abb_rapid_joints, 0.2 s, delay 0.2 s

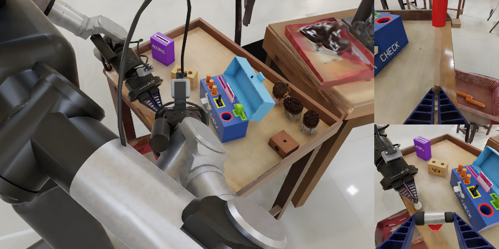R joints -33 -79 64 -135 -1 19 -33, 328 -79 187, 52 70 -49, 80 -59 0, 56. L joints -44 48 -74 -66 -20 -46 34, 338 48 51, 2 -91 -40, -100 -3 0, 7. Camera -23 -537 853, 39 48 -79, 78 -63 0
T_ROB_R: MoveAbsJ [-33.1,-78.9,64.1,-135.1,-1.1,18.8,-32.6], vmax, fine, tool0;
T_ROB_R: g_MoveTo 55.9;
T_ROB_L: MoveAbsJ [-44.4,48.3,-73.8,-66.1,-19.6,-46.0,34.3], vmax, fine, tool0;
T_ROB_L: g_MoveTo 7.0;

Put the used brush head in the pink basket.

T_ROB_R: g_MoveTo 15.5;
T_ROB_L: MoveAbsJ [-44.8,49.6,-73.9,-68.2,-19.8,-45.1,33.3], vmax, fine, tool0;
T_ROB_L: g_MoveTo 0.0;
